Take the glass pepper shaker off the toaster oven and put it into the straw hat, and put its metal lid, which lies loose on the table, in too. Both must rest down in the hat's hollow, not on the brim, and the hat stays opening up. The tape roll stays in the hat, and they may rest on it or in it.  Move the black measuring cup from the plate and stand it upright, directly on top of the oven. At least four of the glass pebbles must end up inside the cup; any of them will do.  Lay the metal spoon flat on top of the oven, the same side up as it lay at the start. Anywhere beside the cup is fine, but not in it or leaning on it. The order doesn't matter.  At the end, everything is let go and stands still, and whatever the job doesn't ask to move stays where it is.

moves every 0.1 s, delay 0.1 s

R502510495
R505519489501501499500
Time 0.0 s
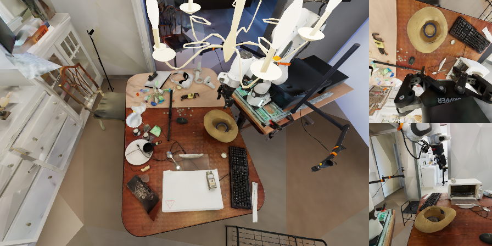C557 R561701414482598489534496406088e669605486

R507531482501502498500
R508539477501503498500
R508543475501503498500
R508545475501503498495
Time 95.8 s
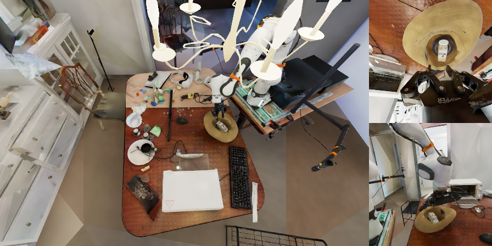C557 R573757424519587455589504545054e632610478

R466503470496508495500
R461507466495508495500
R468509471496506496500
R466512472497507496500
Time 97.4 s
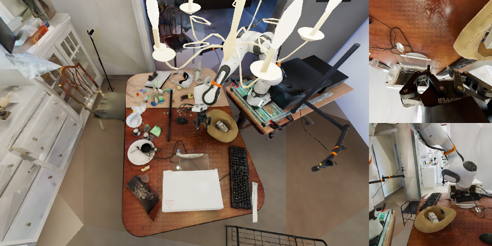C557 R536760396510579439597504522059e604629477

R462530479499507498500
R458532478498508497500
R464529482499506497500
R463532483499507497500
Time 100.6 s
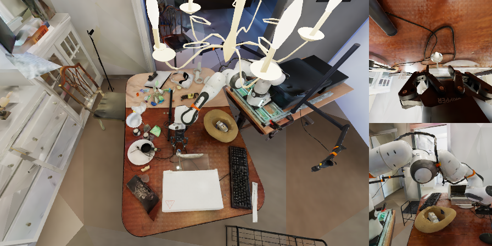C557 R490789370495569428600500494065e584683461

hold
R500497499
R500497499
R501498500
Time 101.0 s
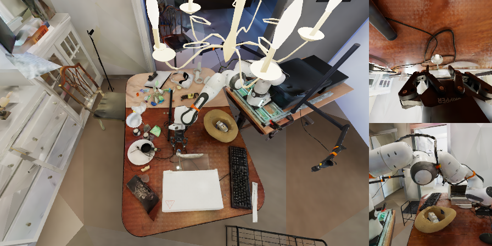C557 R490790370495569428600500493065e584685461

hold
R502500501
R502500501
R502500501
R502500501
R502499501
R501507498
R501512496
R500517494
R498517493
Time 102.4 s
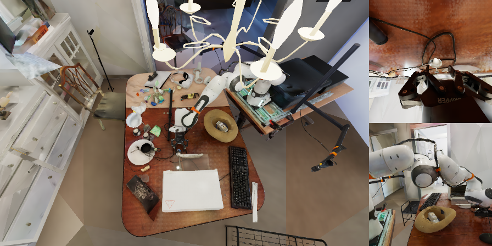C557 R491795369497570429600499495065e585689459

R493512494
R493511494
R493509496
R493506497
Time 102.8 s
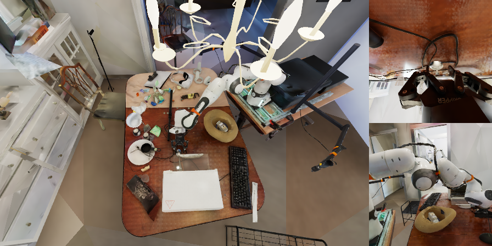C557 R491797367497570429600499495065e585693458

R494504498
R494503499
R495502499
R496503499
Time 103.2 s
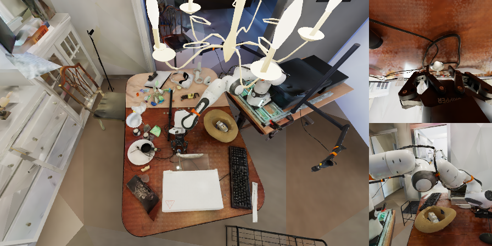C557 R490798367496570429600499494065e586695457

R497503499
R498502499
hold
hold
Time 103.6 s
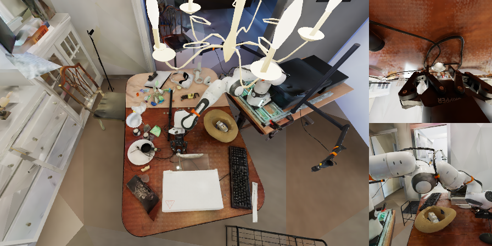C557 R489799367496570429600500494065e586697457

hold
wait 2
R501499502
R501499503
R501499503500500500460
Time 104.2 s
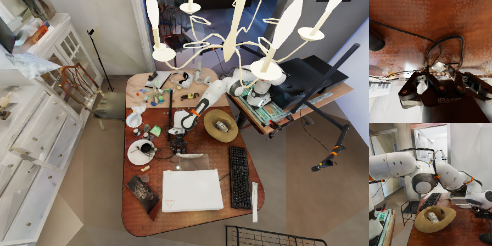C557 R489799367496570428600500494065e586697456

R501499503500500500460
R502500503500500500460
R502501503500500500460
R503502504500500500460
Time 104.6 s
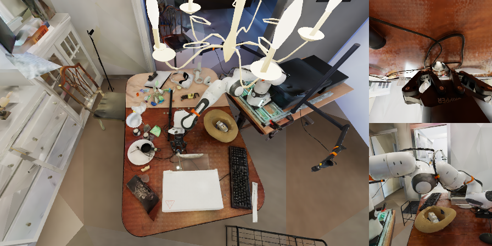C557 R489798367496569428600500494044e586697457

R503502504500500500460
R503502504500500500460
R503502503
R503502503
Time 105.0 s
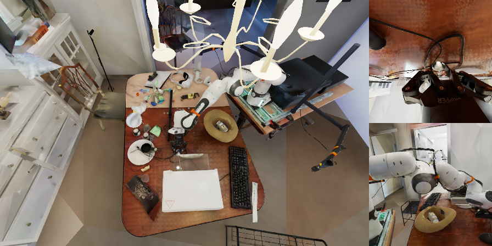C557 R489798367496569428600499493044e586697457

R502502503
R502502502
R500499506501501500490
R498497510501502500490
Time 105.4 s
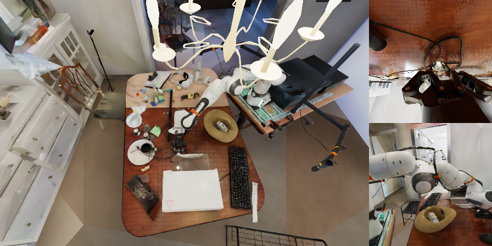C557 R489798367495569428600500493044e586696458

R495497516500505500490
R491496522500508500490
R489496523500511501490
R488495522500512501490
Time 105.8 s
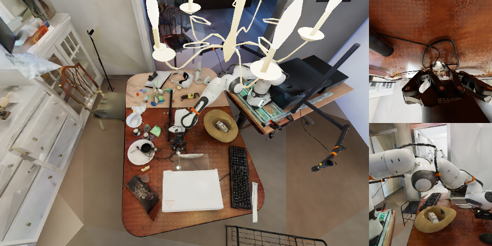C557 R488798371492570429599500488044e585693459

R489495518500513500490
R488494516500513500490
R487494515500513501490
R486494515500514501490
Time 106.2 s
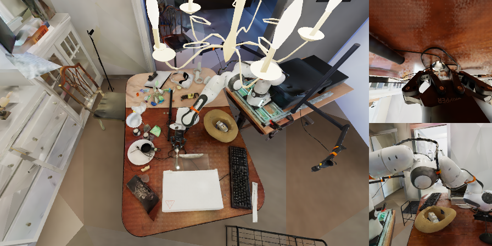C557 R486798377484570430597499477044e584689462

R485492515500514501490
R484490516500514501490
R484485517500513501490
R486479517499512501490
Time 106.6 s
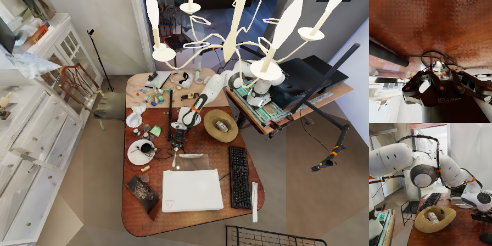C557 R484798379475570433594500465044e583686463

R489467517499513501490
R494455514498514501490
R498448508498513500490
R502446503498511500490
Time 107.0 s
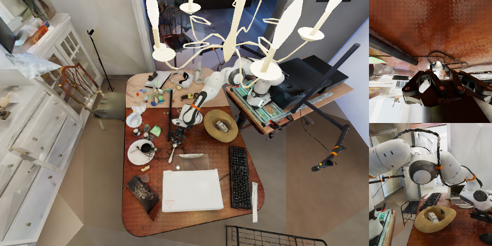C557 R482793386466571438588501452044e583681466

R502458499498507500490
R501471497498504500490
R499482497498502500490
R496488497498502500490
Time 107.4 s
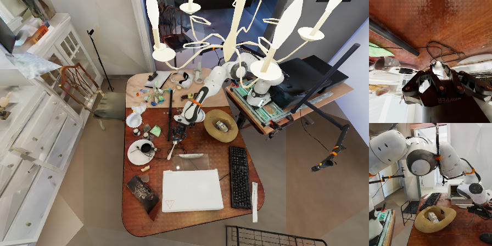C557 R484784387461571441585502447044e583672468

R494489496497502500490
R492487494497502500490
R491487494497501501490
R492489494
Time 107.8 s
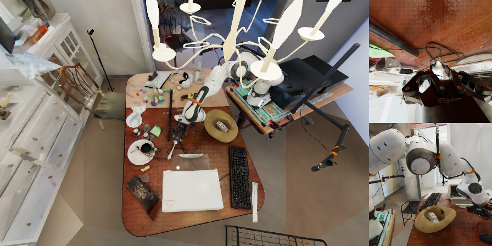C557 R484783387461571441584501446044e583671469

R494493495
R496498497
R498502498
R499503498
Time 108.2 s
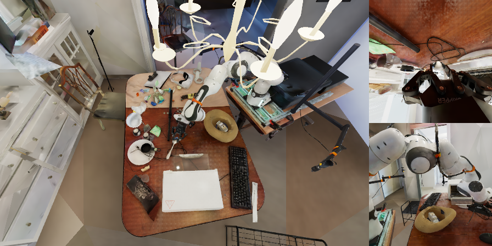C557 R482780386460570440584501445044e584670469

R499504499
R499504500
R498504500
R498504500
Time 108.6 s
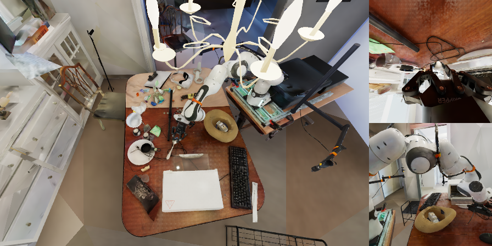C557 R483780386461570440584500446044e583670469

R499503500
hold
hold
hold
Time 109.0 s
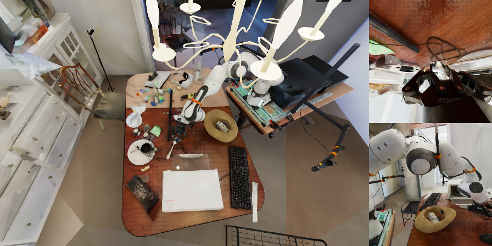C557 R482781386461569440584500445044e583671468

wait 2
R501498501499503497490
R502497503498505495490
R503494505497509491490
R504492507496512488490
R506489508496514487490
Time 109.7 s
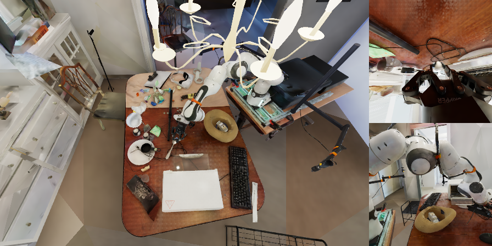C557 R482782387461570440581495442044e584671468

R507486509495514486490
R509486510495514486490
R512487512495514485490
R514488513496514484490
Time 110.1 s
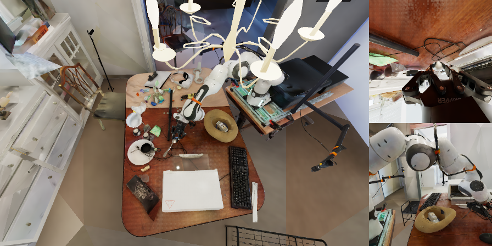C557 R481779388461571441571483432044e585668466

R515489514496515484490
R516489514496515484490
R517488513496515484490
R517489514496514484490
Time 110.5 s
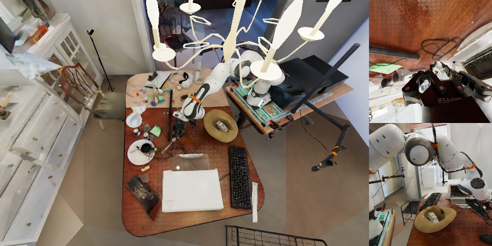C557 R482777390462573442556469424044e586663465

R516489515496514484490
R515491516496514484490
R513494516495514485490
R512497515494514487490
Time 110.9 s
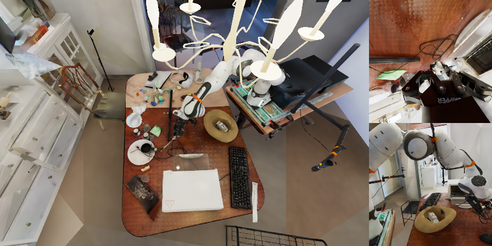C557 R483775392464574443544459420044e587660464

R510500514494513488490
R509502513493513489490
R507502512493513489490
R506503511493512490490
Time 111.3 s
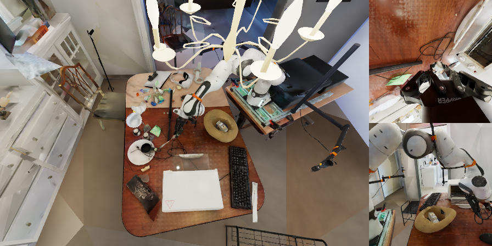C557 R483775395464574443529451418044e588659464

R505504509493512490490
R504506507493511491490
R502507505493510491490
R501509502495507493490
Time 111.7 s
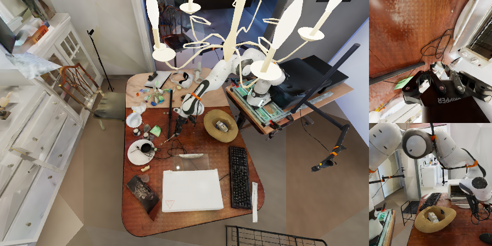C557 R482776397463573443517445418044e587659465

R498509501496505495490
R496509499497504497490
R494510499498503498490
R495509499498502498490
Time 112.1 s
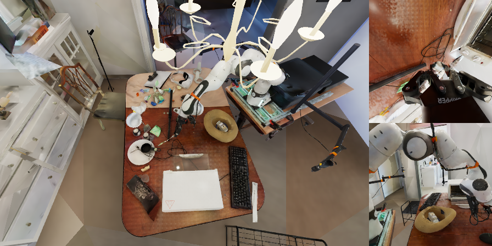C557 R482778397463573442513442419044e587661466

R496507498498502498490
R498505499499502498490
R499504500499502498490
R500503500
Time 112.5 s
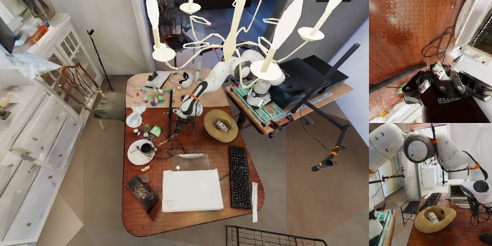C557 R481779397463572442512441420044e586663465

R501503500
R501503500
R501502500
hold
